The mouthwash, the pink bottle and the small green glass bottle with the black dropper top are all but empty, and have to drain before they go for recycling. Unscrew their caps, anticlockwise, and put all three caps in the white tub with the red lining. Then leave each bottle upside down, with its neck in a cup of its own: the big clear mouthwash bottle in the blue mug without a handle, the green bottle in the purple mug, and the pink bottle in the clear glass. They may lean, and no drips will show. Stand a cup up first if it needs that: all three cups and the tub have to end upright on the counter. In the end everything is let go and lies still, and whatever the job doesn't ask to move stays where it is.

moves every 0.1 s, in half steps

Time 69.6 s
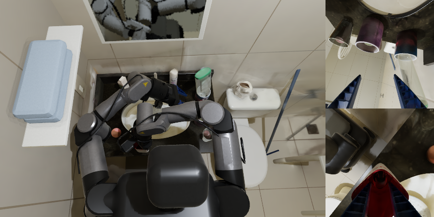C568 R468756298482597483432500574032e543669308 L528730349575566498486520597059e430691302

hold
R507470505
R513440510
R510424514e522474500
R510424514e521474497
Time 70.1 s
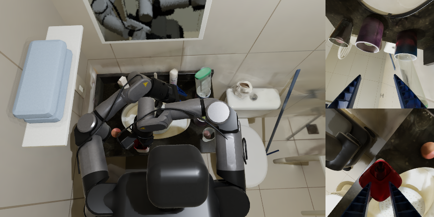C568 R470745300483597483432501574032e546665308 L528730349575566498486520597059e430691302

R510424512
R512424516
R505454509
R499482504
hold
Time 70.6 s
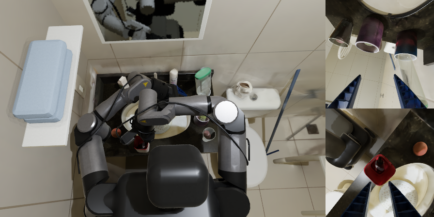C568 R472734302482597483433500574032e549661307 L528730349575566498486520597059e430691302

hold
hold
hold
hold
hold
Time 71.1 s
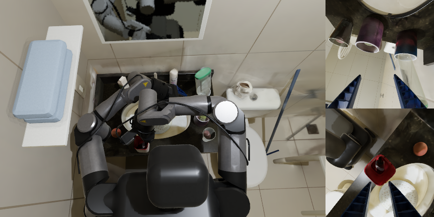C568 R472734302482597483432500574032e549660307 L528730349575566498486520597059e430691302

hold
hold
hold
hold
hold
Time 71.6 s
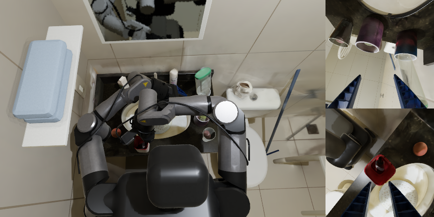C568 R472734302482597483432500574032e549660307 L528730349575566498486520597059e430691302

done
